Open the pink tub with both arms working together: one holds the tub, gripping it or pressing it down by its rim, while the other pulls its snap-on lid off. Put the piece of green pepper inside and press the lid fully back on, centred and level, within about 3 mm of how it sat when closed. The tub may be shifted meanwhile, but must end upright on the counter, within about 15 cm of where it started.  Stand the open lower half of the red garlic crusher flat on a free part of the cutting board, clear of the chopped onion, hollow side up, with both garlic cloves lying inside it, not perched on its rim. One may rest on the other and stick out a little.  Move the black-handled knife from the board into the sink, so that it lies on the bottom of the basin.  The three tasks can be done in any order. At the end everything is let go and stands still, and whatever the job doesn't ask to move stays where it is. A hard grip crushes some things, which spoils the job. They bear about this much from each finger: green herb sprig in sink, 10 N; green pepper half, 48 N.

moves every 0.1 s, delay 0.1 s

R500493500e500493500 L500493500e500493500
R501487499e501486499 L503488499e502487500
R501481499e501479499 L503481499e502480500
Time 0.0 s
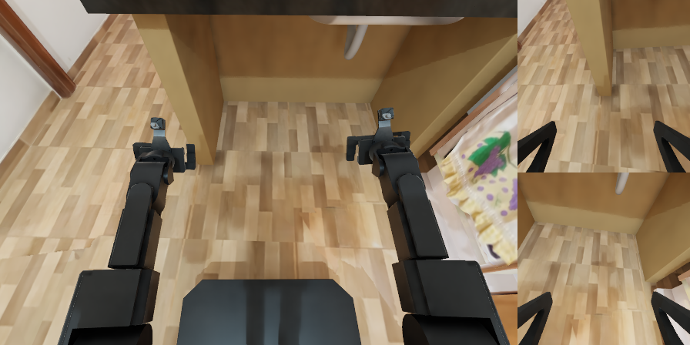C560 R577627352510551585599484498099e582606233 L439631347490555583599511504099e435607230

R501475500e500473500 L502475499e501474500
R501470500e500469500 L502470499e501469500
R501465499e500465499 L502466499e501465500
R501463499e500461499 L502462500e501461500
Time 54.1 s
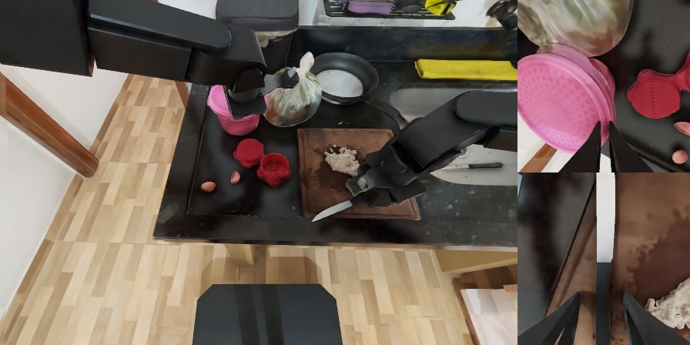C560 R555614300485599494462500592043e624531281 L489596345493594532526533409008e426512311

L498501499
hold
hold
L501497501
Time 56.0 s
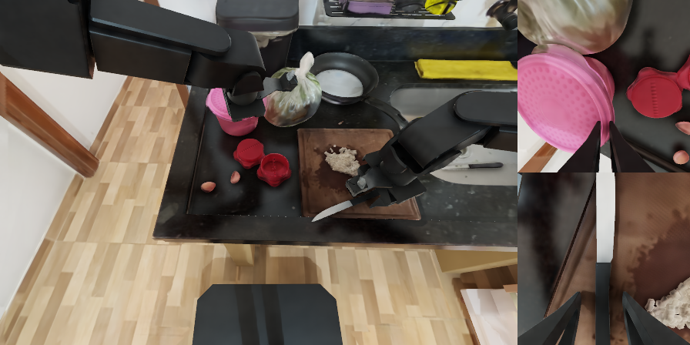C560 R555614300485599494462500592038e624531281 L488597345492594532525533409016e427513311

R500499500500500500491 L502499499
R500499500500500500491 L502499499
R500499500500500500491
R500499500500500500491 L501499499
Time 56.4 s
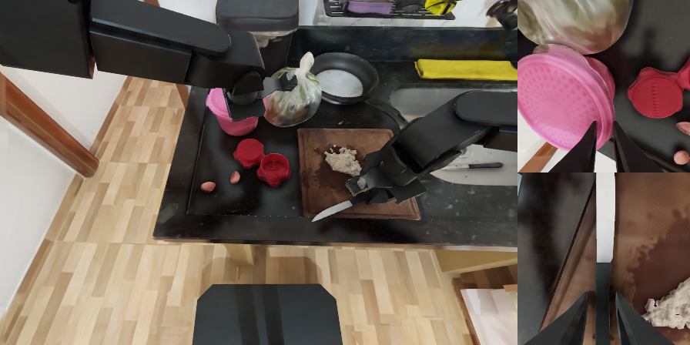C560 R555614300485599494462500592024e624531281 L488597345492594532525533409016e427513311

R500499500500500500491
R500499500500500500491
R500499500500500500492
R500499500500500500493
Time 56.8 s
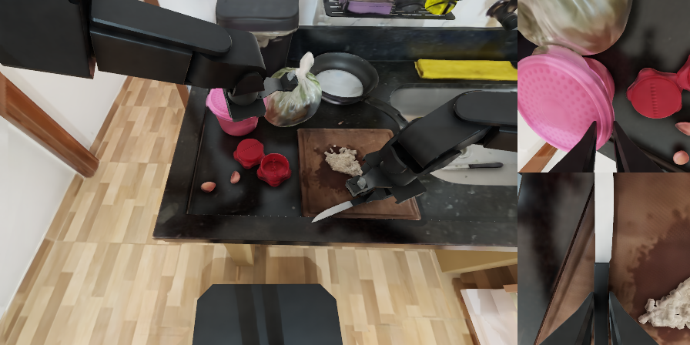C560 R555614300485599494462500592014e624531281 L488597345492594532525533409016e427513311

R500499500500500500495
R500499500500500500495
R500499500500500500505
hold
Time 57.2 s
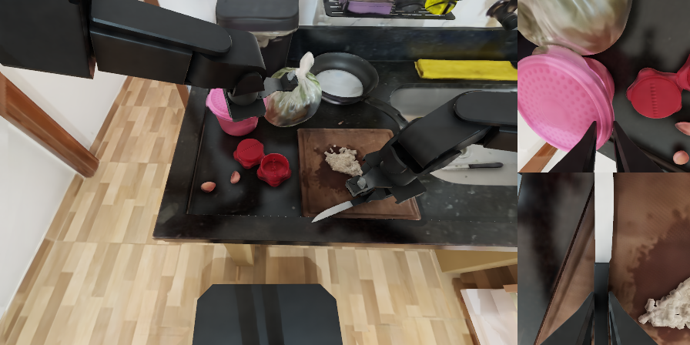C560 R555614300485599494462500592014e624531281 L488597345492594532525533409016e427512311

L500491500
L500484501
L497484511494500498500
L495485523489500495500
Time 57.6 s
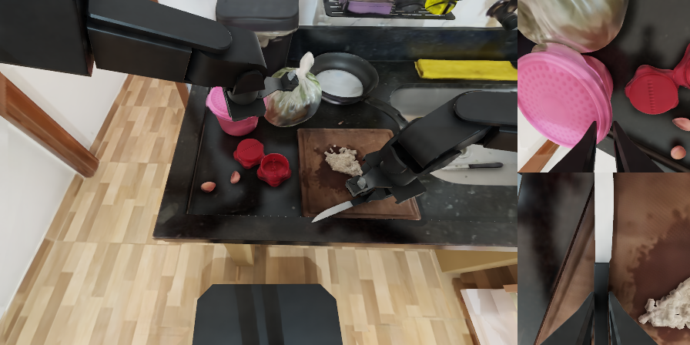C560 R555614300485599494462500592014e624531281 L489595342492596525521526406016e427511311

L488489543488496495500
L484491550486494495500
L486496547489493496500
L491501537492494497500
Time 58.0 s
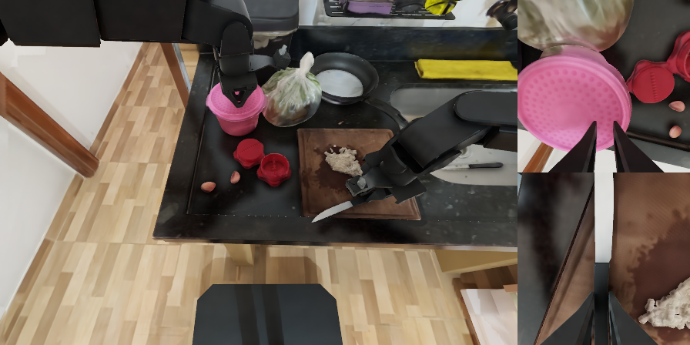C560 R555614300485599494462500592014e624531281 L486593353498600506522506403016e428510312

L494513518495496498500
L496522508499496499500
L496521498
L496518494
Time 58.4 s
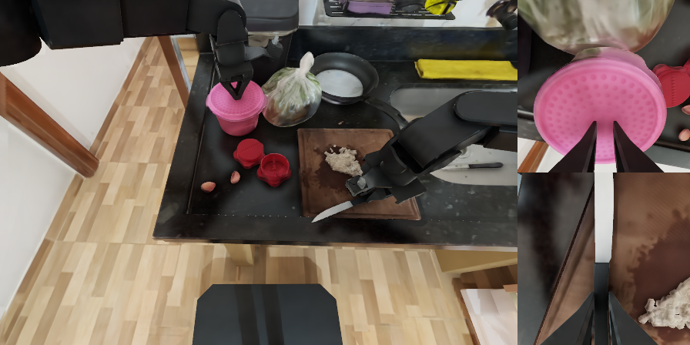C560 R555614300485599494462500592014e624531281 L485596359501600500525500403016e432514313

L495521490
L494526485
L496530481497500501500
L494534479496501501500
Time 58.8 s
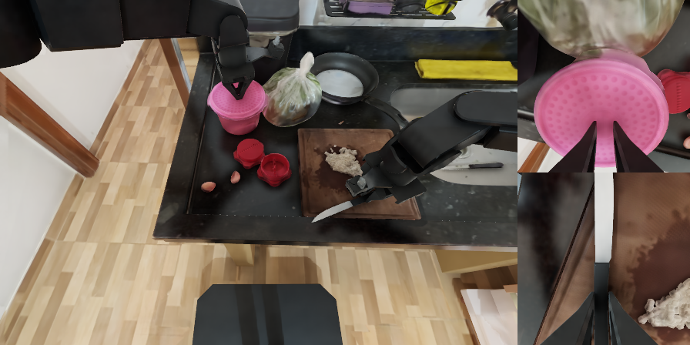C560 R555614300485599494462500592014e624531281 L486597360502600505527504404016e432514313

L494533478494501502500
L493533479493500502500
L493533479493501502500e496522499
L492533479493501502500
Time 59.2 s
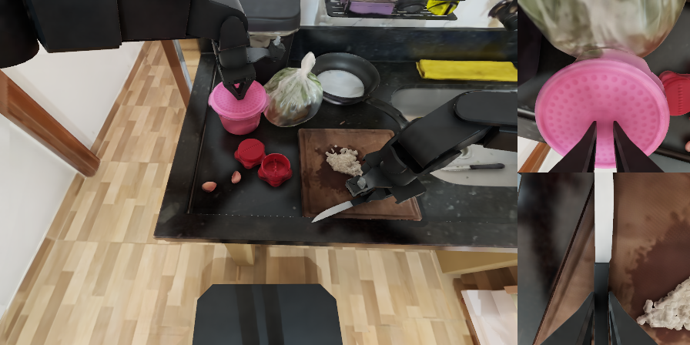C560 R555614300485599494462500592014e624531281 L486597360503600506527505404016e431514313

L493533480493500502500
L492533480493500502500
L492533480494500502500
L492533480494500502500
L492533479493501502500
